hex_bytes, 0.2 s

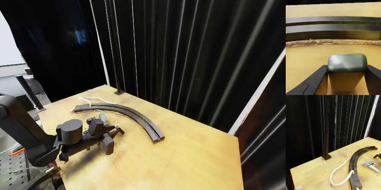R -146 372 320, 68 28 68, 71 0 -71, 30. Camera 421, -1 49 87, 100 2 0

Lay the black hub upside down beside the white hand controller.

78B7FD79680574E7FEAFE
